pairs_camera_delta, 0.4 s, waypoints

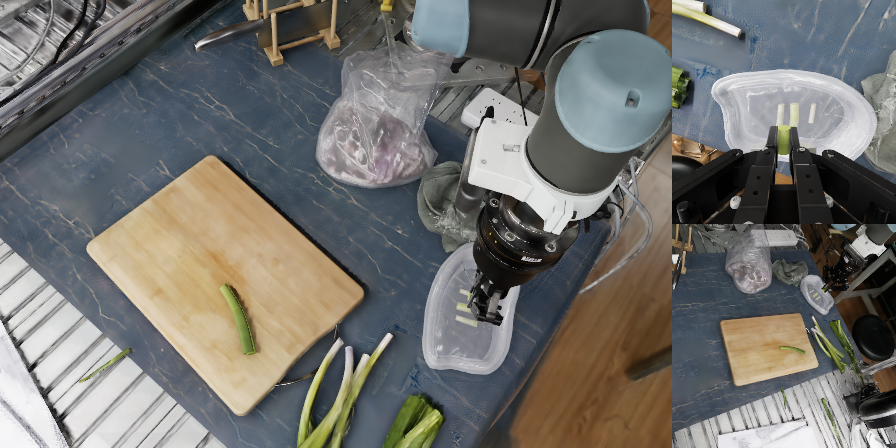R 182 92 725, -4 50 87, 25 -84 49, 12. Camera 754, 4 -49 -87

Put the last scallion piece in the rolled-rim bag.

position x=-2 y=+22 z=+39 rotation rx=+0.3 ry=+0.3 rz=-0.1 grip=-1
